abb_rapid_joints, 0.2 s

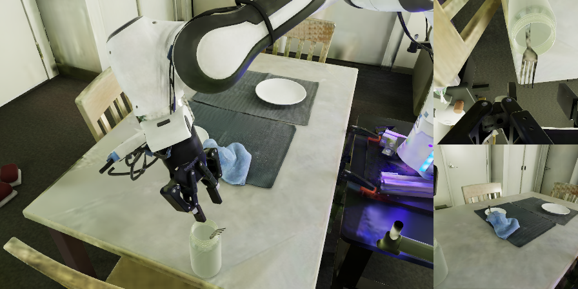R joints 32 47 17 -67 8 98 -127, 443 533 208, -42 8 -91, -19 -98 0, 49. Camera 264 914 703, 30 -71 -63, -92 -39 0
MoveAbsJ [31.8,46.8,17.2,-67.3,8.5,98.3,-127.0], vmax, fine, tool0;
g_MoveTo 49.4;

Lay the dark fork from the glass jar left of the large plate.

MoveAbsJ [31.8,47.8,17.5,-66.1,8.1,97.8,-126.6], vmax, fine, tool0;
g_MoveTo 50.1;
